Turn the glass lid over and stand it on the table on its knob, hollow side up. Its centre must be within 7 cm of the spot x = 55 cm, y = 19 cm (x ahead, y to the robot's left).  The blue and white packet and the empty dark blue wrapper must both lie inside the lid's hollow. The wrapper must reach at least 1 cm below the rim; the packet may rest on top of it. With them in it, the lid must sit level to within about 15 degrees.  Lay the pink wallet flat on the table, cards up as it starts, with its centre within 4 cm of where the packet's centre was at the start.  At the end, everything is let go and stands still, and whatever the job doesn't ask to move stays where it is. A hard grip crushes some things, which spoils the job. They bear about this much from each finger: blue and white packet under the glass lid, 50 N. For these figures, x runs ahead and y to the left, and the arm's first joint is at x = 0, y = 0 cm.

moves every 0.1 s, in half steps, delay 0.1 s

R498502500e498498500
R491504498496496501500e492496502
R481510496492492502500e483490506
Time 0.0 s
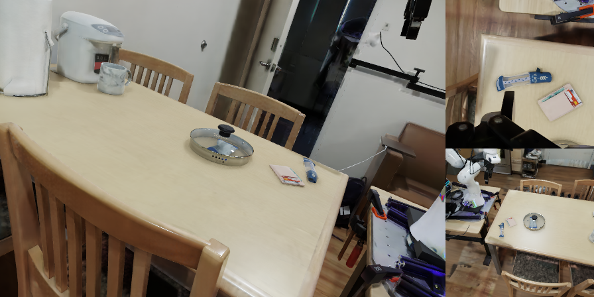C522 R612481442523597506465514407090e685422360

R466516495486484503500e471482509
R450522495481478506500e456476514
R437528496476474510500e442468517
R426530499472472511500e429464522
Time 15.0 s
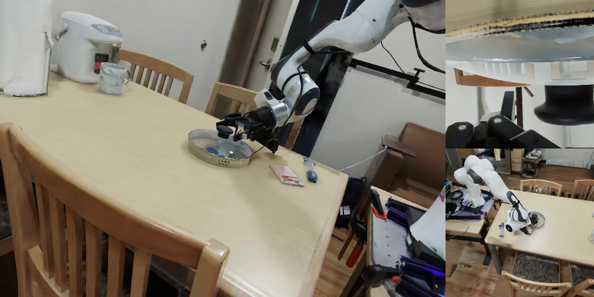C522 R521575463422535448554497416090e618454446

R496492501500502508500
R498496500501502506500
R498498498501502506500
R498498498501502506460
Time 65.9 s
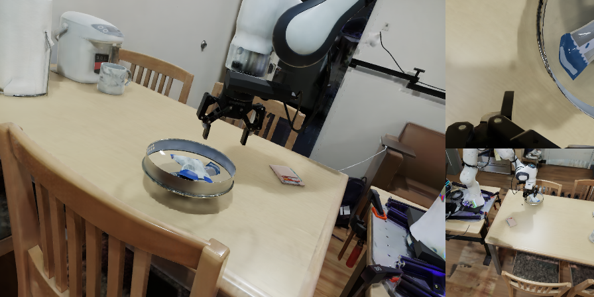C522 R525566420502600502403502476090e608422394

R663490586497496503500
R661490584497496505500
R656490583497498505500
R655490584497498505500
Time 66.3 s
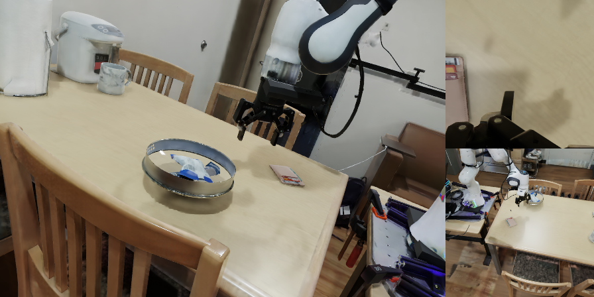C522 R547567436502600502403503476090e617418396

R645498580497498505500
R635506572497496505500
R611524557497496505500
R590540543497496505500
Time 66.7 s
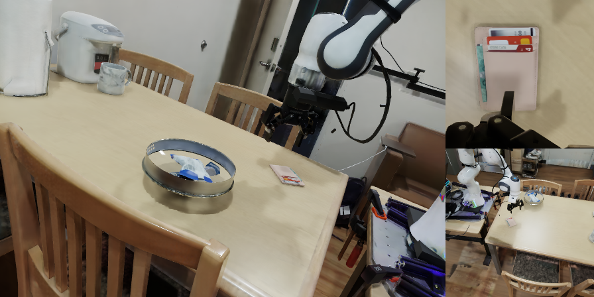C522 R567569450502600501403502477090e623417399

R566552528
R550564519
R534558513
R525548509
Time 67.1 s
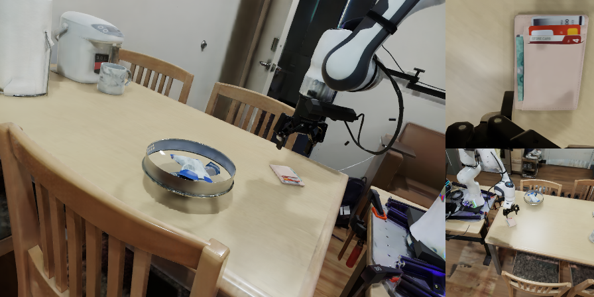C522 R576576454501600501403501477090e621418404

R515530503
R507516503
R502506502
hold
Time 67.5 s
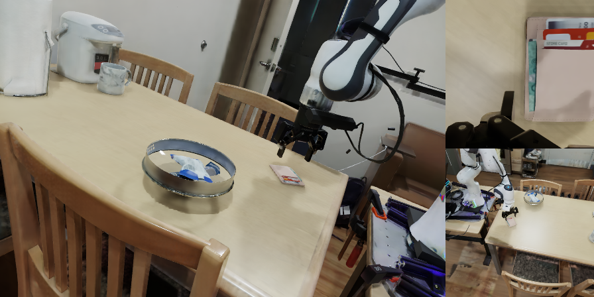C522 R578580455501600501403502476090e618420406

hold
hold
hold
hold
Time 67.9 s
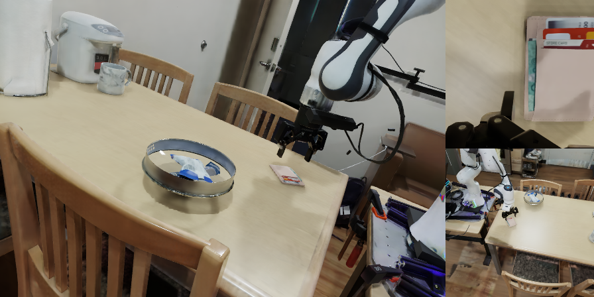C522 R578580455500600500403500476090e619420407

hold
hold
hold
hold
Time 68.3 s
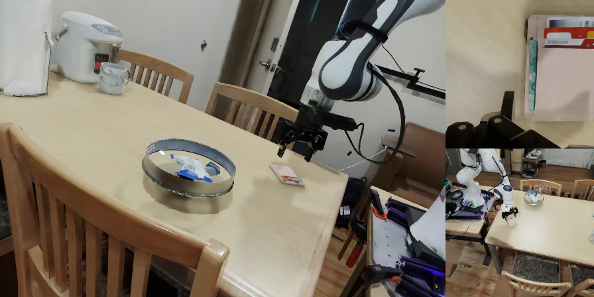C522 R577580455500600500403500475090e618421407

hold
R500504498
R500510498
R499524496
R499536494500502500500
R499548496
R500556498
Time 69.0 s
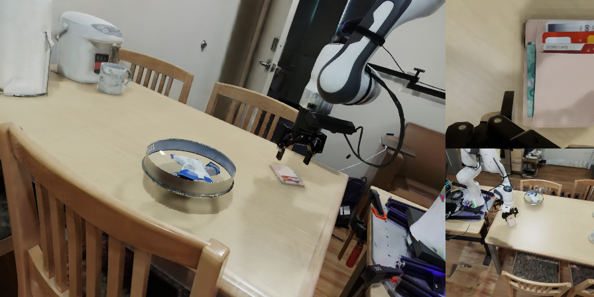C522 R577584454500600500403500476090e616423409

R498554502
R497552505
R497538505
R495526505
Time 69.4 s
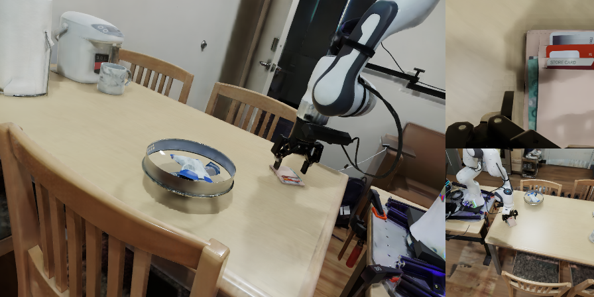C522 R578591453500600500403500476090e612427414

R495514505
R495506505
R497500505
R497500505
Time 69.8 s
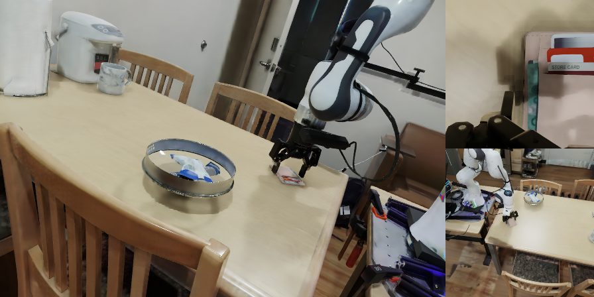C522 R577593454500600500403500476090e610429415

R499498504
hold
R500500500500500500470
R500500500500500498470
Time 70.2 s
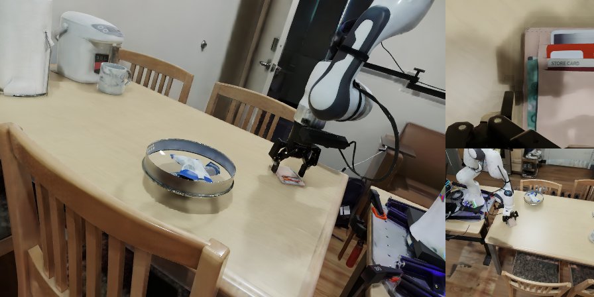C522 R577593454500600500403500476088e610429415

R500500498500500498473
R500500498500500498483
R500500498500500498491
R500500498500500498491
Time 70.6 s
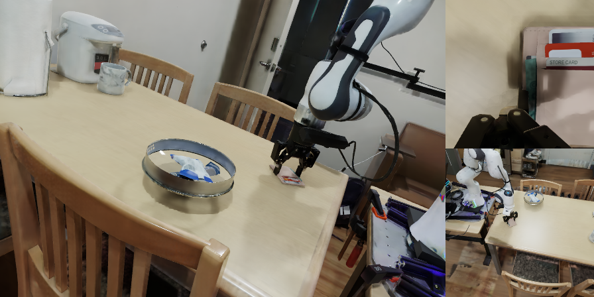C522 R577593454500600500403500476069e610429415

R500500498500500498491
hold
hold
hold
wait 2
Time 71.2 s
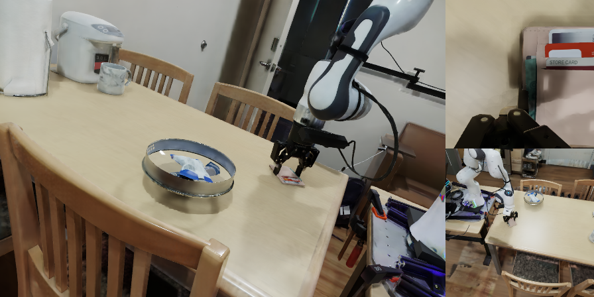C522 R577593454501600500403501475069e609429415

hold
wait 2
R502494500
R502486500
R492470502
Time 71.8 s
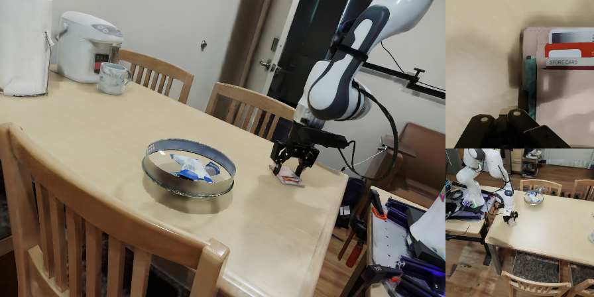C522 R577593454501600500403501476069e609428414

R481452506
R450434515
R425422523
R397430532
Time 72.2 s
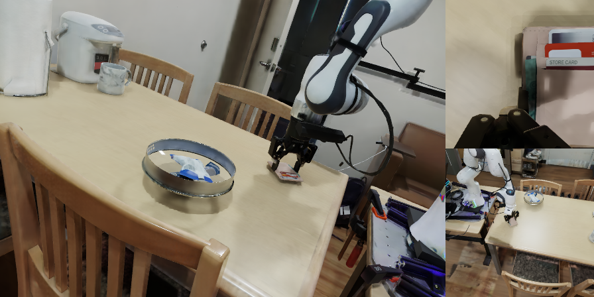C522 R572588456502600500403501476069e609427411

R381442537
R367464545
R360484552
R361506556
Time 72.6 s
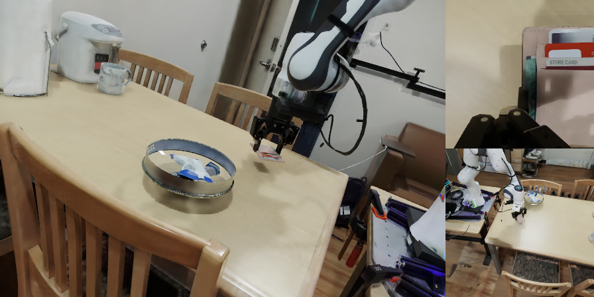C522 R552579460499600499403499476069e606428408

R366524559
R383540555
R399550552
R422558545
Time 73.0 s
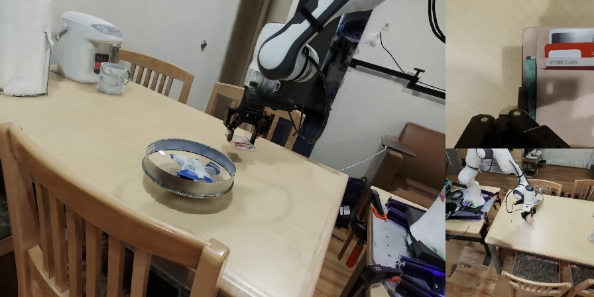C522 R534582466500600499403500476069e597435410

R441560536
R460552530
R474542522
R483528516
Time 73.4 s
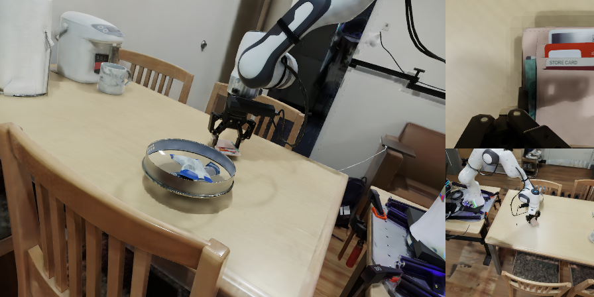C522 R527590469501600500403501475070e591443413

R489516513
R492506510
R494500510
R494498508
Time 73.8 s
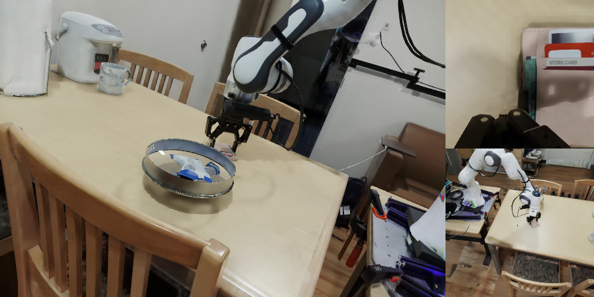C522 R526593469502600500403502475070e589446414

R495498507
R495500507
R497500507
R499500506
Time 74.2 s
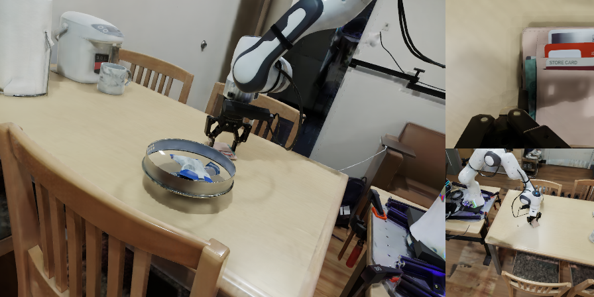C522 R526592470501600500403501476070e589446414

R499500504
R501500504
R501500504
hold
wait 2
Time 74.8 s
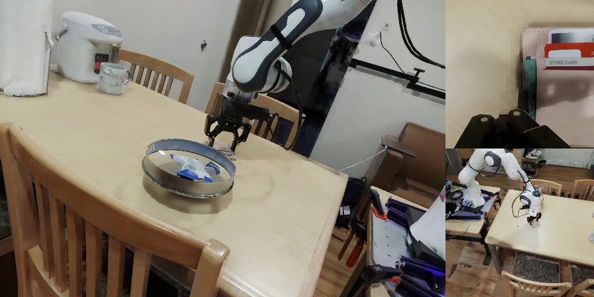C522 R526592470501600500403501476070e589446414

hold
R500500498500500502521
R500500498500500502521
R500500498500500502521
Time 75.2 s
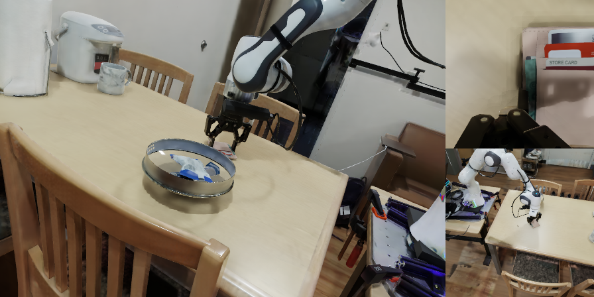C522 R526592471501600500403501477079e589446414

R500500498500500502511
hold
hold
R501500496
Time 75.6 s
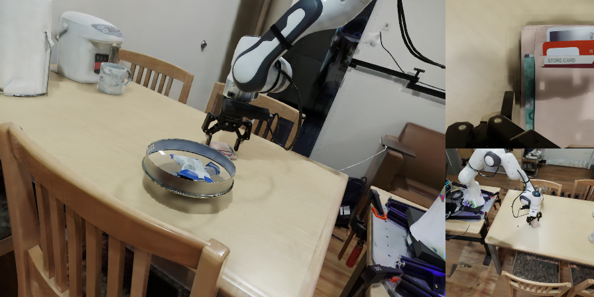C522 R525592471500600501403500477090e589446414

R503500497
R503500497
R503500497
hold
